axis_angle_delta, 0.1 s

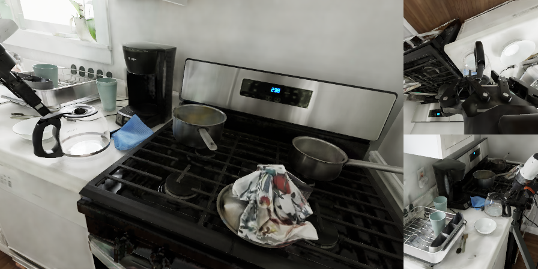R 401 56 171, 45 -8 -89, 19 98 1, 60. Camera 134 -545 408, 80 38 -46, 47 -87 11

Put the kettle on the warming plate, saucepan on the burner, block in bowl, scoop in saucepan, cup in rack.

position: 1.1 -0.2 -3.6; rotation: 0.06 0.34 -0.94 0.7; gripper: 6.0
